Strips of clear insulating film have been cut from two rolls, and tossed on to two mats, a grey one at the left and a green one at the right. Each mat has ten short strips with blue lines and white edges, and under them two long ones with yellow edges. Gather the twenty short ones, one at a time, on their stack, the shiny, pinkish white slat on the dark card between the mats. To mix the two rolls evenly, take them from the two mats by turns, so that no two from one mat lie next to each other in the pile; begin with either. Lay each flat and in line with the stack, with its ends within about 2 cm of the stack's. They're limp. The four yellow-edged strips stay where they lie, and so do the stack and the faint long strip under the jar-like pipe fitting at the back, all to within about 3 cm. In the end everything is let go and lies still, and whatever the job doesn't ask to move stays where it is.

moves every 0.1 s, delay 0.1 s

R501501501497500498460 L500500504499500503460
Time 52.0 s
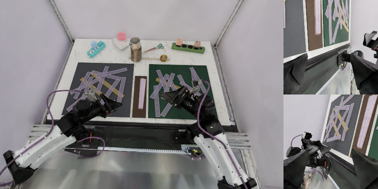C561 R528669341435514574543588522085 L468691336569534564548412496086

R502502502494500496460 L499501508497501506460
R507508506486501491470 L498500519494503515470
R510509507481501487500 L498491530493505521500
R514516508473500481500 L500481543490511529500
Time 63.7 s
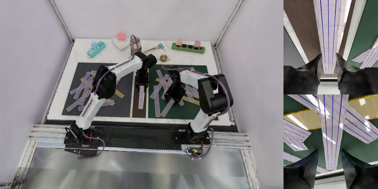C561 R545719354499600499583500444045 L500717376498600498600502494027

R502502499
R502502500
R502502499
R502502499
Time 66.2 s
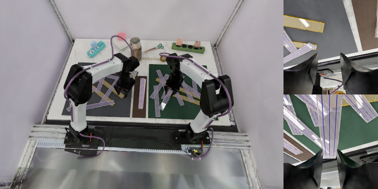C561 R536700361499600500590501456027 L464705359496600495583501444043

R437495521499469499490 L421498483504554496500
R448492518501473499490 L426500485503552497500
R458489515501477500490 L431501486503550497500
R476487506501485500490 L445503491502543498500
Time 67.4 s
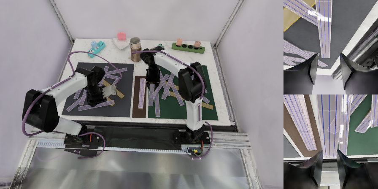C561 R515701369500600498600500492027 L429705348500600499522499402043

R499492498 L497500500
R501495499
R501497500
R500497501
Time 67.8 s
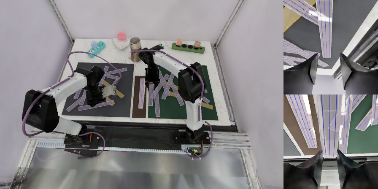C561 R515700369501600498600499493027 L428705348500600499521499402043

R500497501
R499497501
R499497502
R499498501
R499498501
R499498501
R499498501
R500498501
R500498501
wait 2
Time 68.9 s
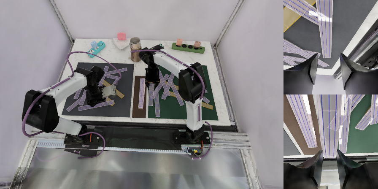C561 R515699369501600499600499493027 L428705348500600499521499402043

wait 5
R496502501 L500505501
R492502502 L499509501
R480503505 L497518502
R468504509 L496524505
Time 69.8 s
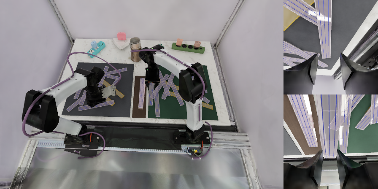C561 R514698370500600501600501492027 L428707348499600498522498402043

R462513509498498499490 L496527507
R464522505496498497490 L497528508
R477530500494499496490 L499523508
R487531499495500496490 L500518507
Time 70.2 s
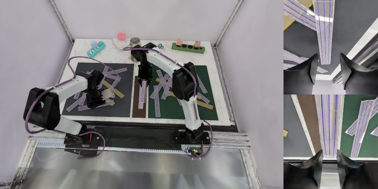C561 R502700374498600503600502494027 L426714348499600498523498403043

R495532498496500497490 L501513507
R497534499497500498490 L501511505
R498537498497500498490 L501510503
R499540497497500497490 L501509502
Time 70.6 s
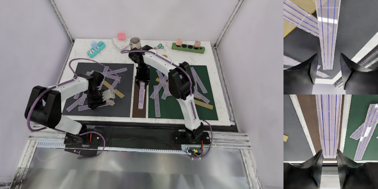C561 R501705373499600501600501493027 L426717349500600500522500403043

R498537498497500498490 L501509501
R498534498498499498490 L500508501
R498529498498499498490 L500508500
R499525497497499498490 L500507500
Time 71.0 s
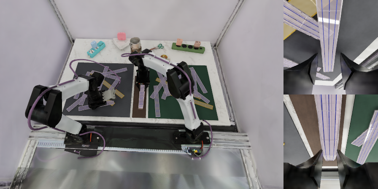C561 R501710374499600501600501493027 L426718349500600500522500403043

R500521497497499497490 L500506500
R500520496497499497490 L500506500
R501520495496499497490 L500505500
R501519495496499497490 L500505499
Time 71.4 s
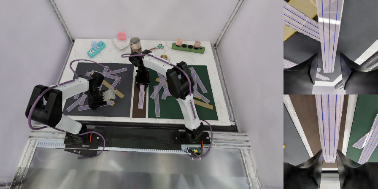C561 R500711374498600502600502493027 L426719350500600500522500403043

R501517495497499497490 L500504499
R501512495497499498490
R500504497
hold
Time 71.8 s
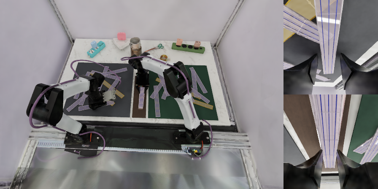C561 R501716373501600498600499494027 L426719349500600499522499402043

R500498501
R500498501
R500498501
R500498500
R500498501
R500498501
R500498500
R500498501
R500498500
R500498501
R500498500
R500498500
R500498500
R500498500
R500498500
R499498500
R499498500
R499498500501500500517 L500500500499500501477
R499498500501500500517 L500501500499500501477
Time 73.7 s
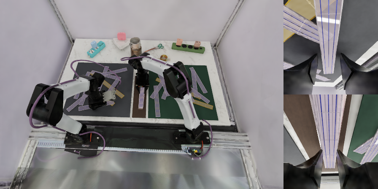C561 R501716373501600498600499494027 L426719350499600500521500402038

R499498501501500500515 L501501499499500500482
L502498499499500500493
L502498500500500500493
L502498500500500500493
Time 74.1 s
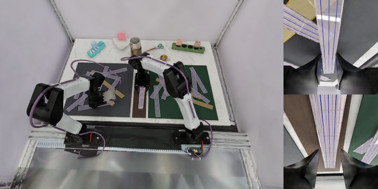C561 R501716373501600498600499494042 L426719350499600499521499402027

L502498500
R500494501 L502498500
R500489501 L501498500
R501474501 L501493500
R502460500 L501488500
R513453496 L501473500
R526452490500499500500 L501458500
R548465481 L503443503
